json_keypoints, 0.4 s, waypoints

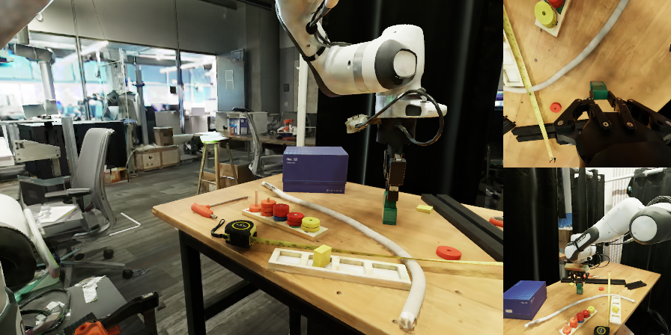R 721 0 68, 0 0 -100, 84 54 0, 34. Camera 78 -301 271, 61 76 -21, 78 -63 -2
{"arm": {"points": [720.6, 0.2, 188.2, 697.8, -14.8, 68.2, 743.4, 14.6, 68.1]}}

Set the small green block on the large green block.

{"arm": {"points": [720.8, 0.3, 188.4, 709.8, -6.9, 68.4, 731.7, 7.2, 68.4]}}
